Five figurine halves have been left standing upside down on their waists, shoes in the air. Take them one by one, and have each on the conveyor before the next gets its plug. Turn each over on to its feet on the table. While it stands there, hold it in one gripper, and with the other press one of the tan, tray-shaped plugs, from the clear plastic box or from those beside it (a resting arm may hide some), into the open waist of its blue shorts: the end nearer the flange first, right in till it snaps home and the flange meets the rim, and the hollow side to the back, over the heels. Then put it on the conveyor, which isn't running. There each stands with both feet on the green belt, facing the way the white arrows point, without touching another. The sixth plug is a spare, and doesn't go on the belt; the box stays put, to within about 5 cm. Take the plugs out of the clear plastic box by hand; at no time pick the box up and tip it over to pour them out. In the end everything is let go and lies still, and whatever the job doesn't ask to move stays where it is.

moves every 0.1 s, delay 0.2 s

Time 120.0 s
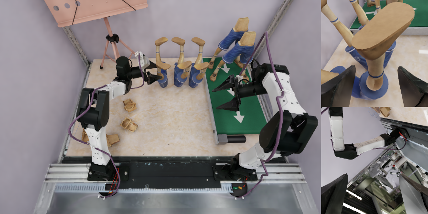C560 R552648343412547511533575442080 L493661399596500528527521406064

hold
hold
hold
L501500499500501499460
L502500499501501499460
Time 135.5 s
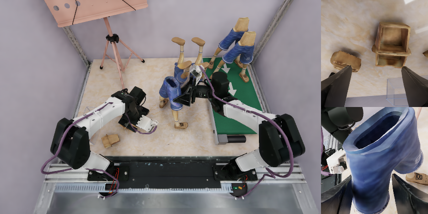C560 R509655354402507518520536591058 L455693343506599511449512415076

R502491523512511501490 L492501485493498504500
R502491520510510501490 L494501490495499503500
R502492515508508501490 L496500494497499501500
R501492511506506501490 L498500497
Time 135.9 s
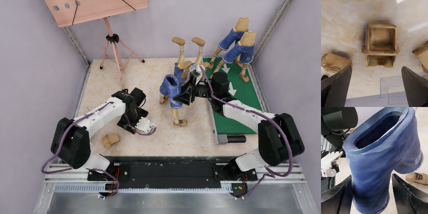C560 R509655357403505523523531592058 L453694340502600505450505413076

R501494507503504501490
R500497503
hold
hold
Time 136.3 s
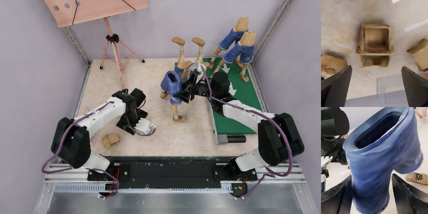C560 R509653361404503529529525592058 L452694338500600502451502413076

R499499498
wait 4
R500499500501499501490 L503504504502502499495
R500499501503499502490 L505508508504503498495
R500507501503500502490 L504516508503503498500
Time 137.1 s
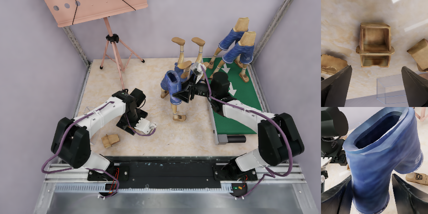C560 R509653361405503530529525592058 L452694338500600502451502413075

R500516502501500502490 L501525505502503499500
R501526501 L499531502
R501531500496500500490 L500534501
R502525500496500500490 L499534500499502501500
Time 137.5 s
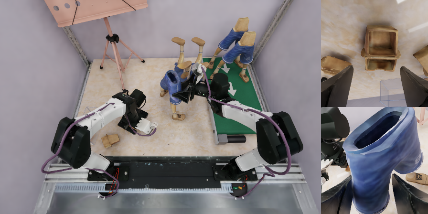C560 R509655361404500529529523593058 L453697340503600506450506414071

R502517499 L498533498498501501500
R502508500 L497527496497501501500
R502504500 L496522495497501502500
R502503500 L497515496497501502500
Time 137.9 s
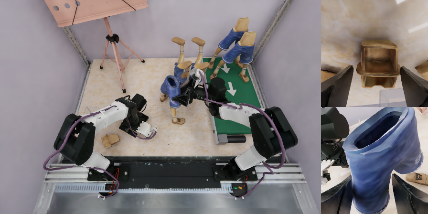C560 R509662361404502529529527592058 L453705339502600505449505414071

R502505500 L497512496497501501500
R503506500 L496510496497501501500
R502506500 L496509496498501501500
R502504499 L496509495497501501500
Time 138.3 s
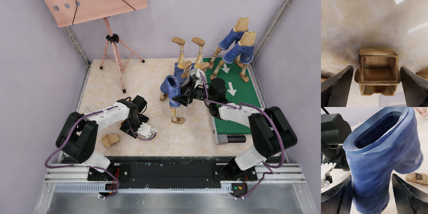C560 R508662361404501529529526592058 L453707339502600504449504414071

R501504499 L496509495497501501500
R501505499 L496507496497501501500
R501505499 L498505497
R501505499 L500502499
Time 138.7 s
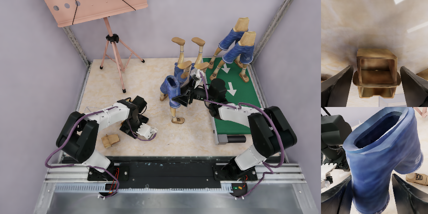C560 R508662361404500529528525593058 L452708338501600503449503414071

R501505500
R501504500
R501504499498500498490
R501504499
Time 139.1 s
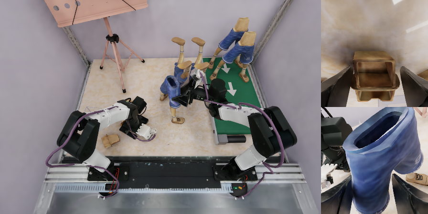C560 R508662361404500529528525593058 L452709338501600502449502414071

R501504499497500498490
R501504500497500498490
R501504500
R501504500
R500502499499500499490 L500500500500500500460
R500500499500500500490 L500500500500500500460
L500500500500500501460
L500500499500500501460
L500500499500500501460
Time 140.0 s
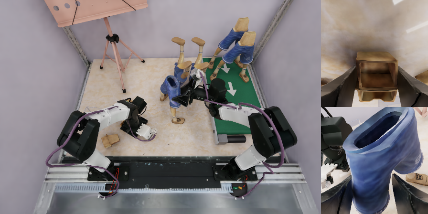C560 R509662361404501529528526592058 L452709338501600502448502414057

L499500500500500500460
L496495495498500502490
L494490490496500503490
L502477498500495498490
L509465507505489493490
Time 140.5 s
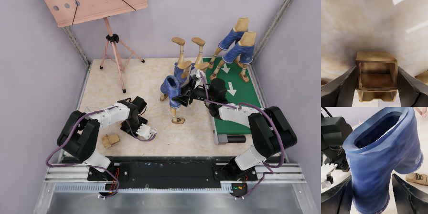C560 R509662361404501529528526592058 L452709338501600502448502414057

L526450527514478481490
L539439542522469471490
L547431551524463462490
L549426556524460456490
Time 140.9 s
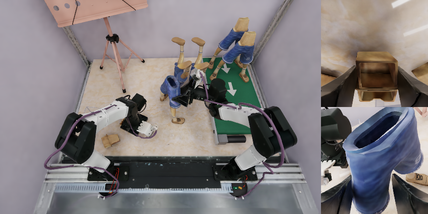C560 R509662361404501529528526592058 L454703340506600505457507410057

L552419560522461450490
L554412562522463446490
L554401560521469442490
L554391558521473439490
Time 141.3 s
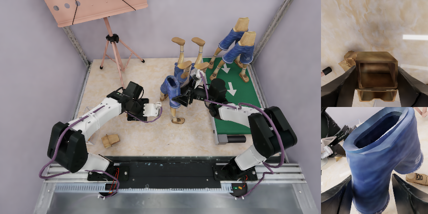C560 R509662361404501529528526592058 L466687353533589530498533406057

L549379551522479437490
L545368546523484436490
L539362533525491438490
L535356522528497440490
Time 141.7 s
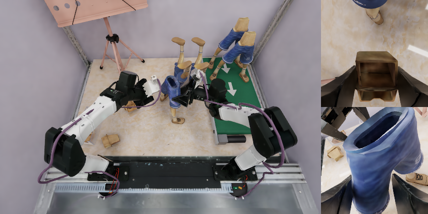C560 R509662361404500529528525592058 L477667366557562553541534416057

L534360508529504445490
L533366496529508449490
L535385486525513453490
L537401478522517457490
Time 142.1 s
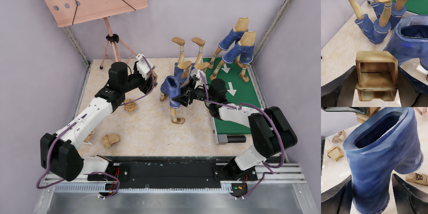C560 R509662361404500529528525592058 L487640374574520565561521424057

L542426475517520462490
L545448477512521467490
L538475482507518475490
L529490485505514481490
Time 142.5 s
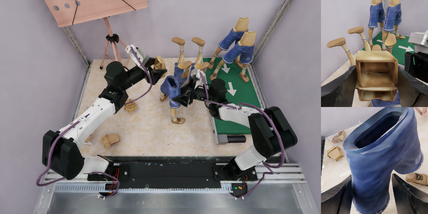C560 R509662361404500529528525592058 L498620371582483555557510418057

L515499488505508486490
L506503490505504490490
L500501492505502492490
L499499494505501494490
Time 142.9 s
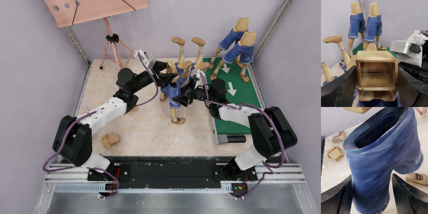C560 R509662361404500529528525592058 L508626370586475545546501411057

L499490494506501494490
L498484495506500494490
L498480495506500494490
L498480495506500494490
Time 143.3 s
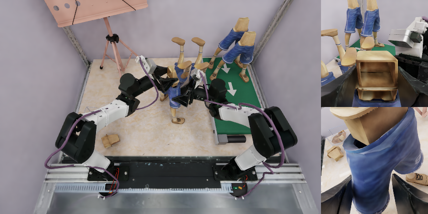C560 R509662361404500529528525592058 L508632369586475544545499411057

L498481495506500494490
L498481495506500495490
L498483496506500495490
L498486497504499496490
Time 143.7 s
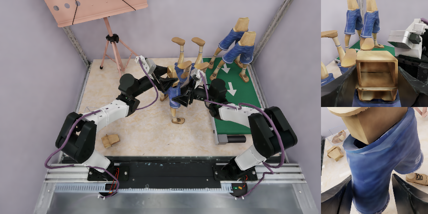C560 R509662361404500529528525592058 L508631369586473543545499411057

L499489497503499497490
L499494498
L499496499
L498497501
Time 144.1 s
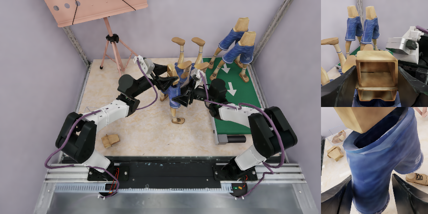C560 R509662361404500529528525592058 L508628368585469542544501410057

L498497501
L498497500
L498497500
L499498499
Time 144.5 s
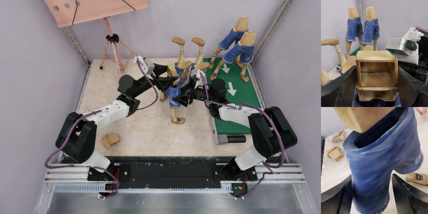C560 R509662361404500529528525592058 L508628368585468542545501411057

hold
hold
L500503501
L500503501
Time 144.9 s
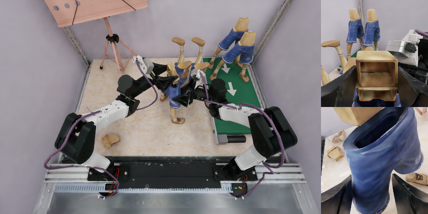C560 R509662361404500529528525592058 L508626368584467543545502411057

L500503501
L500503501
L500503501
L500502500
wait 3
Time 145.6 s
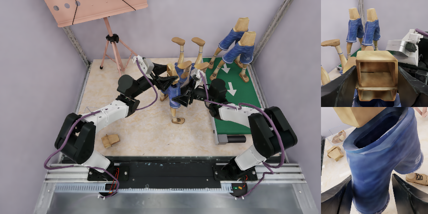C560 R509662361404500529528525592058 L508627368585468543545501411057

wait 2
L501501500
L502502500500501501490
L502501500
L502501500500502501490
L502503500
L502504499501502500490
L503507499
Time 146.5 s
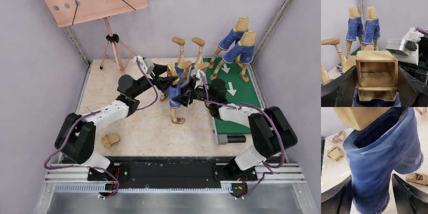C560 R509662361404500529528525592058 L508627368585469543545501411057

L503511499
L502514500
L502516501502501499490
L503518502
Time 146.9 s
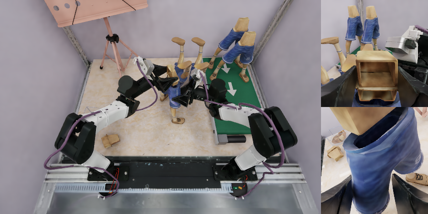C560 R509662361404500529528525592058 L508629367585469543545501411057

L504520503502500500490
L504522503500500500490
L504524503499500501490
L503527503497500502490
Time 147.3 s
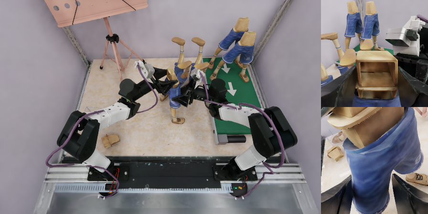C560 R509662361404500529528525592058 L508634367585469543545501411057

L504530503495501504490
L504538503492501505490
L505547504489502507490
L506554504487502509490
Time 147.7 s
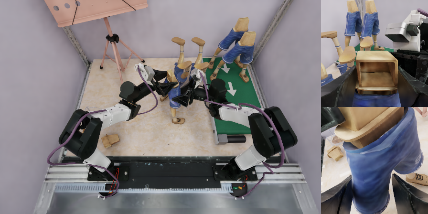C560 R509662361404501529528526592058 L508636367585468542545501411057

L507562504484502511490
L507569504482503512490
L507575504480503513490
L507569503481503513490
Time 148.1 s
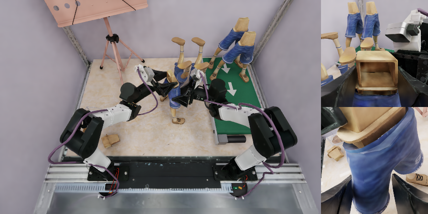C560 R508662360404501529528526593058 L508637367584467543546501411057

L507567501481504513490
L507567502481504513490
L507567502481504513490
L507567502481504513490
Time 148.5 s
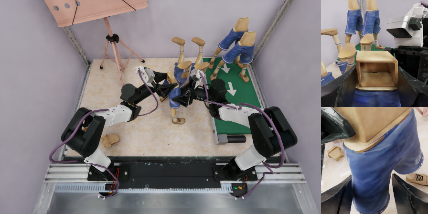C560 R508662360404501529528526592058 L508639367584468543546501411057

L507567501481504513490
L507562502482504512490
L507558501484503511490
L506549502486503509490
L506540502489502508490
L505531503491502507490
L504521502493501505490
L503513503496501504490
L503505503498501502490
L503502503
L504499502499501502490
L504500502
L503500502
L503500503
L503500502
L503500502
